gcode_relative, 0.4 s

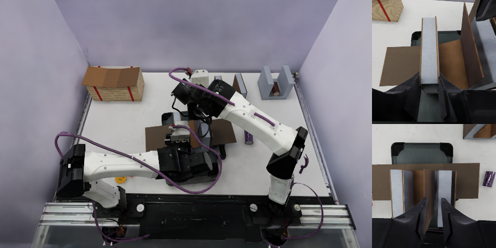R 272 -8 285, 67 4 -74, 9 -100 2, 24. L 204 64 214, 96 7 -26, 7 -100 1, 27. Camera -203 21 949, 54 2 -84, 0 -100 -2

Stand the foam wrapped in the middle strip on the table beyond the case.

T1 G91 G1 X13.2 Y22.8 Z-2.2 A1.8 B-1.2 C0.0 S34.1
T2 G91 G1 X0.0 Y0.0 Z0.0 A0.0 B0.0 C0.0 S20.4
